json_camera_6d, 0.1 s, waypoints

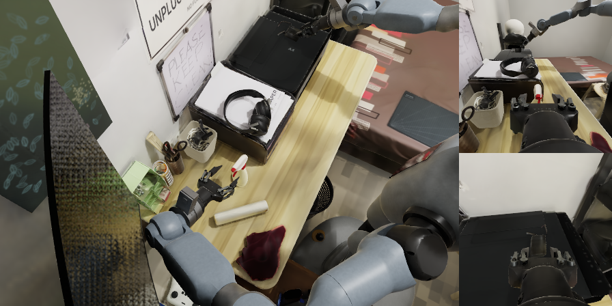R 294 -515 1338, -56 -5 83, 60 -71 36, 54. L -1 63 1006, 54 -45 71, 80 52 -28, 67. Camera 1141, -1 -46 -89
{"right": {"position": [0.294, -0.515, 1.338], "rotation": [-0.568, -0.702, -0.429, 0.603, -0.710, 0.364], "gripper": 0.054}, "left": {"position": [-0.001, 0.063, 1.006], "rotation": [0.240, -0.723, -0.648, 0.805, 0.521, -0.284], "gripper": 0.067}}

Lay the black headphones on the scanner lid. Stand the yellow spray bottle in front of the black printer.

{"right": {"position": [0.300, -0.514, 1.322], "rotation": [-0.567, -0.704, -0.428, 0.603, -0.709, 0.366], "gripper": 0.055}, "left": {"position": [0.000, 0.063, 1.005], "rotation": [0.242, -0.722, -0.648, 0.805, 0.523, -0.282], "gripper": 0.068}}
